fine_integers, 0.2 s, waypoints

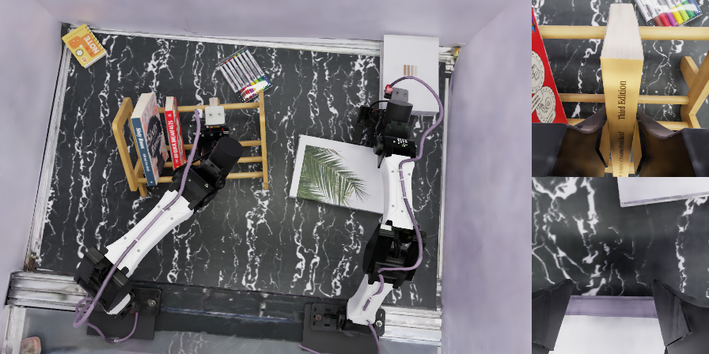R 506 -347 42, 49 -4 -87, -9 -100 0, 87. L 438 79 148, 78 12 -62, 14 -99 -2, 19. Camera 212 -69 1231, 13 1 -99, 8 -100 0
50639,-34673,4169,30141,-1419,7926,8724,43820,7869,14755,-27517,-1836,-13361,1889

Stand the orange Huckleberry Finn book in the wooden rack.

50550,-34674,3755,30212,-1439,7779,8818,43638,7773,14677,-27635,-1661,-13286,0
